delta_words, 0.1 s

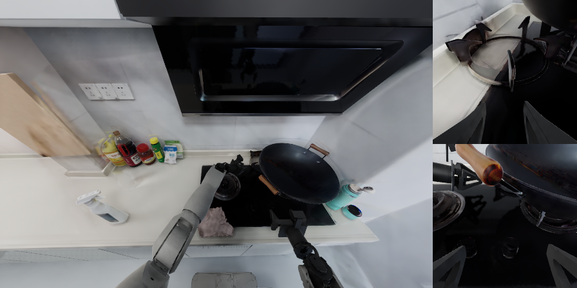R 305 617 207, -1 37 93, 100 0 1, 89. L 200 700 536, 87 34 36, 39 0 -92, 42. Base. Camera 756, 0 67 74, 100 0 0

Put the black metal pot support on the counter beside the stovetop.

R right 0 tipaway 0 L right 10 up 2 away 6 cw 1 close 2 B500500500
